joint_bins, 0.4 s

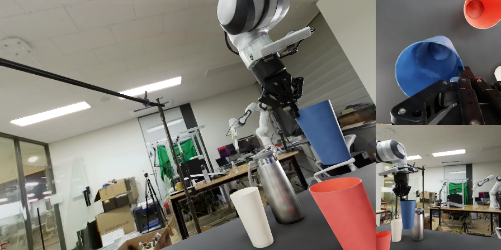R joints 8 -4 5 -131 -7 127 17, 494 95 312, 2 -13 -99, 0 99 -13, 3. Camera 18 389 272, 98 -4 21, 3 -95 -32

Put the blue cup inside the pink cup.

138 116 139 116 132 127 146 1
